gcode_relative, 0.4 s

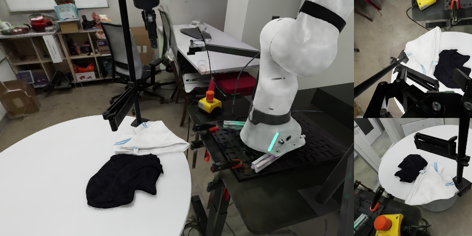R 344 -218 480, -10 -21 -97, 3 98 -21, 83. Camera 421 446 659, -19 -78 -59, -97 23 0

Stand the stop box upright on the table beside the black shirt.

G91 G1 X-22.5 Y-3.7 Z-14.4 A1.9 B-0.2 C-8.9 S83.0
